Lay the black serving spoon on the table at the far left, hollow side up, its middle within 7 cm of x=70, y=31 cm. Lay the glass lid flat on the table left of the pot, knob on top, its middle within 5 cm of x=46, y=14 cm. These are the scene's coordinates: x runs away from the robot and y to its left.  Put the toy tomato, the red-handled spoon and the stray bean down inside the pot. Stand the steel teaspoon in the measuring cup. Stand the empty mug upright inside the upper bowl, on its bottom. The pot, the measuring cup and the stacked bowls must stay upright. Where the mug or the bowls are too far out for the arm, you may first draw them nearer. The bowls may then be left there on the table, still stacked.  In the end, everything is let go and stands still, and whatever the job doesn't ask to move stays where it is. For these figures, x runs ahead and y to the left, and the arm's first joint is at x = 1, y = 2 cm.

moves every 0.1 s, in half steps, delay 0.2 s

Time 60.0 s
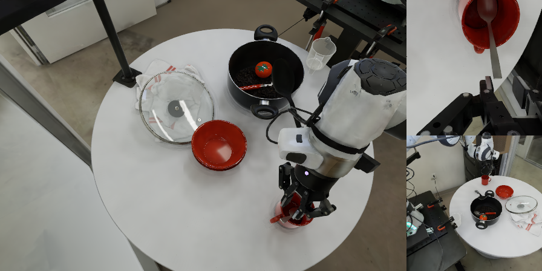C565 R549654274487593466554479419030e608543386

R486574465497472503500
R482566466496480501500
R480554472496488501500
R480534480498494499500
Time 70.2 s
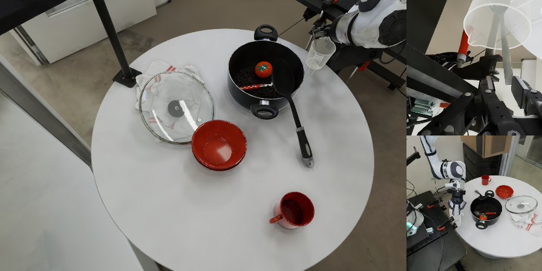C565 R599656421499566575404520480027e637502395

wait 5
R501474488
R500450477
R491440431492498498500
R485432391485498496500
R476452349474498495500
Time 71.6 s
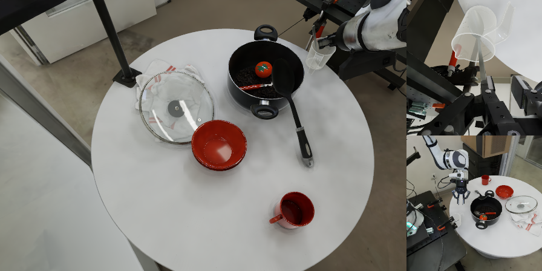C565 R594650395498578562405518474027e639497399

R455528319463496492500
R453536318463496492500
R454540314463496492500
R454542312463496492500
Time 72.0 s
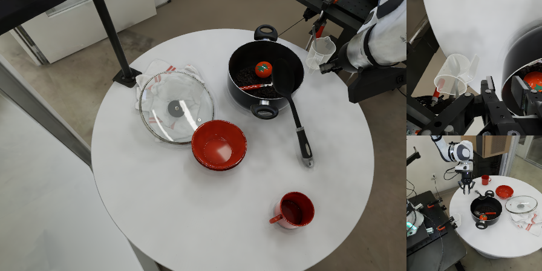C565 R589651368499590544407515468027e636500397

R455542310463494492500
R453540310463494492500
R453540308463496490500
R453542308461496490500
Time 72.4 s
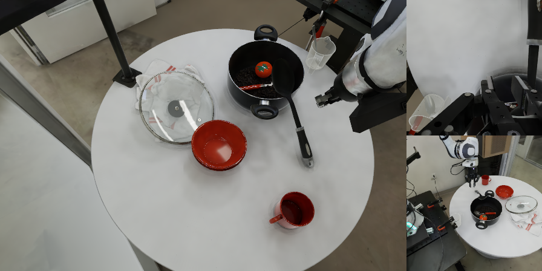C565 R582654340500597525408510462027e631508392

R454542306461496490500
R456544313461496490500
R459542318463496490500
R463540335467498491500
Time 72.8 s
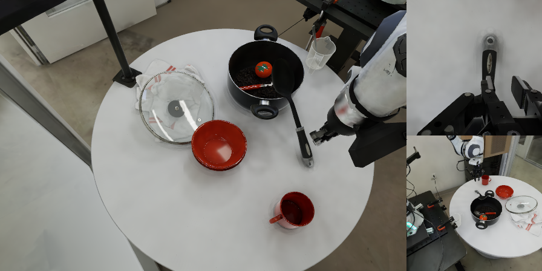C565 R576658313503600505410505457027e624518387

R465538348469498492500
R474532379477498494500
R479528406481500493500
R487522439487502495500
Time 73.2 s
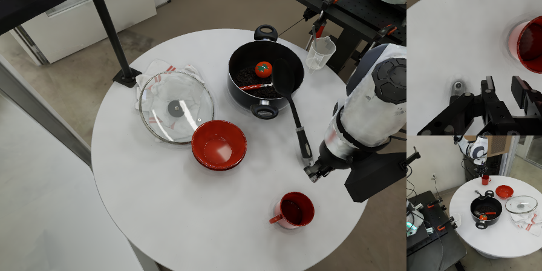C565 R571661292505599490411500455027e619530384

R493516463493502494500
R497510479495502495500
R502506486497502495500
R504506491500502494500
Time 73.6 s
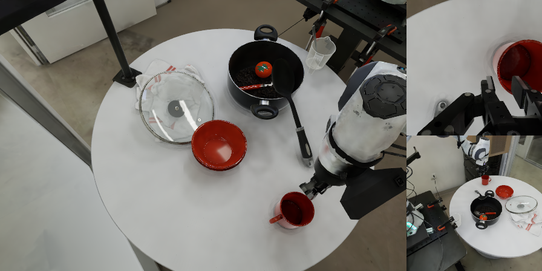C565 R569663286506599485411498454027e617537382

R506506493500502494500
R505506497
R504504501
R503502503
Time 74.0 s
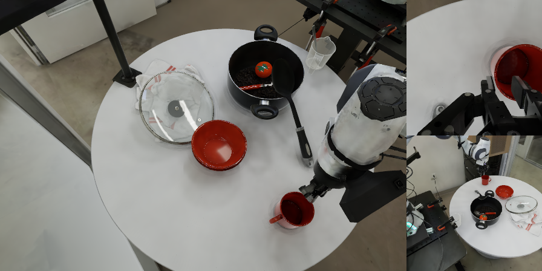C565 R569664284507599484411499455027e616539382

hold
hold
hold
hold
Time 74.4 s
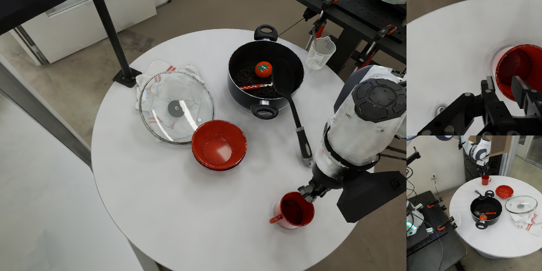C565 R569664284508598485411501455027e615539382

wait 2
R500516500
R501534498
R499554496
R498570491
R497566487
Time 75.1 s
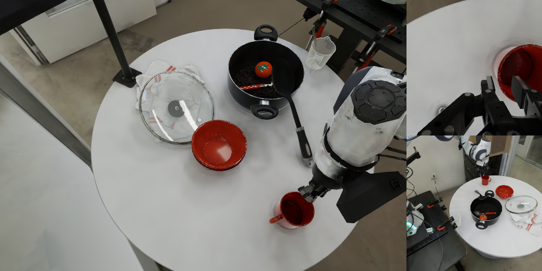C565 R570667285509599485411501455027e615542382

R496560484
R494544484
R492530483
R492518483497500505500
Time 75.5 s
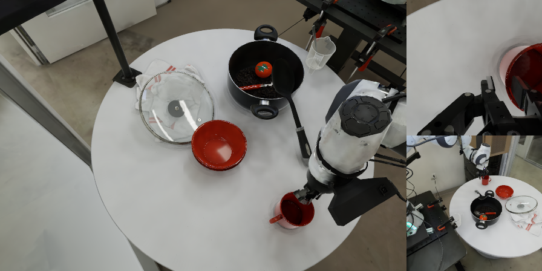C565 R570676285510599486411503455027e615548381

R493508486497500505500
R495504486
R497502489
R496504491
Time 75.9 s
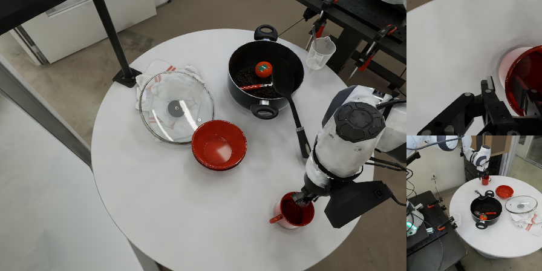C565 R570677285510599486411503455027e614551380

R496504491
R496504493499500504472
R497504497499500504472
R496502499499500502476
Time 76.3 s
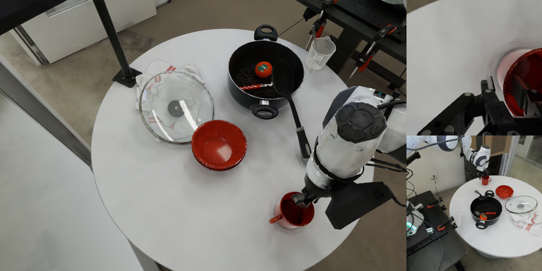C565 R570677283509598485411501455024e615551380

R496502501499500502486
R497502503502500501492
R497502505502500501492
R497502505502500501492
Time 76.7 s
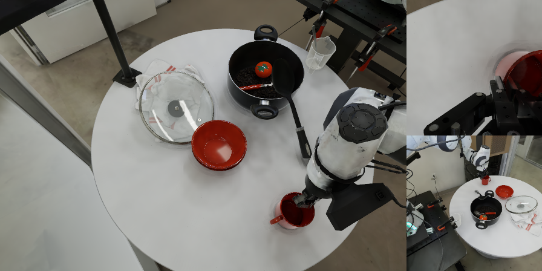C565 R570678283508598484411500455008e615552380

R498502506
R499502504
R499502504
R499502504
R501502504
R501502504
R501502504
R501502504
R501502504
R501502502
R501502502
R501502502
R501502502
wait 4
R501476502
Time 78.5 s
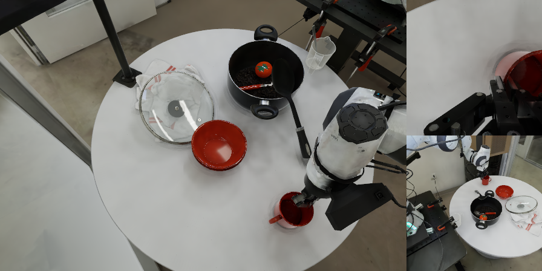C565 R569677283508598485411500455007e615551380

R501450502
R494406509
R485364517498500501492
R454350550497498503493
R428352585497498503493
R403384619497498503493
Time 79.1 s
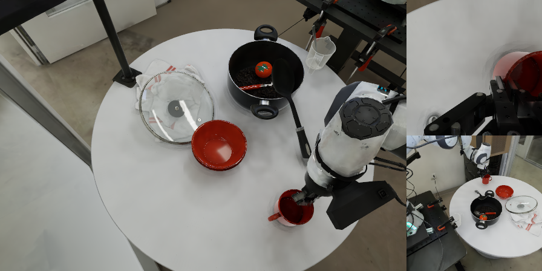C565 R566668284507599485410500456007e614545382

R389414640495496503493
R387442646495494503493
R389456640493494504493
R392464627490494506493
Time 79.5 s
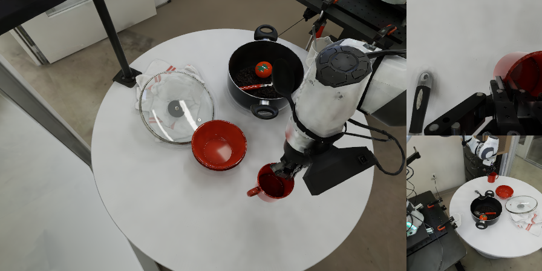C565 R548658302505599487409499458007e608533390

R397464616488494505493
R411464595488494505493
R422462577488494505493
R446460548488494505493
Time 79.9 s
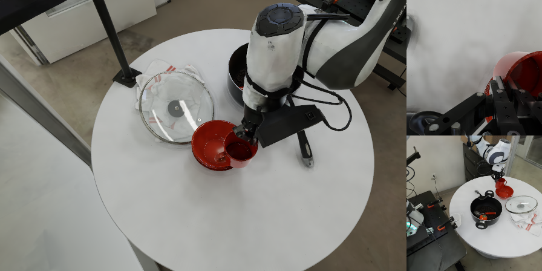C565 R530658323504599487410498457007e601529398

R464460526488494505493
R486460505489494503493
R499462489489494503493
R504462485489494503493
